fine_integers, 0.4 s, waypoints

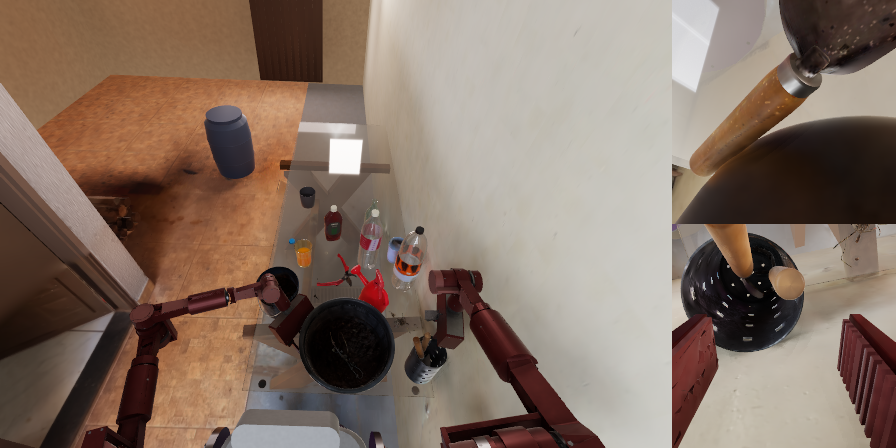R 360 -381 296, 9 -2 -100, 98 -18 9, 45. L 416 19 38, -31 -44 -85, 82 -58 0, 89. Camera -41 -58 1160, 68 -1 -73, 2 -100 3
35956,-38094,29625,23546,19616,835,4479,41621,1943,3769,24787,12857,-7154,8947

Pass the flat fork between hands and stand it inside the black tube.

35957,-38094,29628,23545,19616,837,4486,40625,1256,1892,24842,12900,-7185,8982
